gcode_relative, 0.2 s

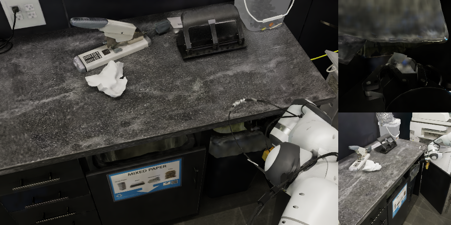R 620 -534 -145, 91 -2 -41, 9 99 14, 56. Camera -7 204 1036, 53 -31 -79, -51 -86 0

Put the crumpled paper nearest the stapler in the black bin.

G91 G1 X-0.4 Y0.0 Z0.1 A0.2 B0.0 C0.2 S88.0
